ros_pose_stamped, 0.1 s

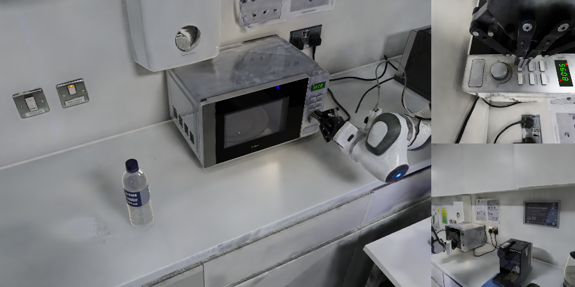R 486 294 126, 100 4 -6, 6 0 100, 0. Camera -357 1013 877, 71 -31 -63, -40 -92 -1
pose: {position: {x: 0.4863, y: 0.2939, z: 0.1262}, orientation: {x: 0.505, y: 0.526, z: 0.494, w: 0.474}}
gripper: {position: 0.0002}

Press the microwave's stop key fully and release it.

pose: {position: {x: 0.4891, y: 0.2995, z: 0.1279}, orientation: {x: 0.505, y: 0.517, z: 0.494, w: 0.483}}
gripper: {position: 0.0000}
